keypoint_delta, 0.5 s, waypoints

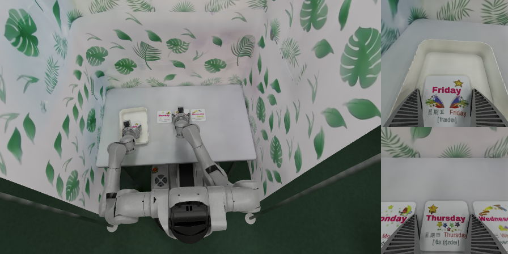R -58 1334 798, -5 72 69, 100 1 6, 102. L -375 1329 693, -16 73 67, 97 0 23, 100. Camera 1351, 0 88 47, 100 -1 0

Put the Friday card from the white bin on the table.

R502503501516501502484501499 L501504498489499497514500503
